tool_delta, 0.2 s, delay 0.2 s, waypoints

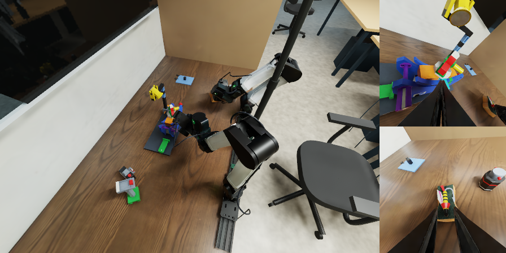R 185 721 839, -19 57 80, 98 14 13, 30. L -55 634 549, -62 25 75, 58 -50 65, 0. Camera 782, 0 79 62, 100 0 0

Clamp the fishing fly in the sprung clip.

R494502519499497494503 L500500500500501500500
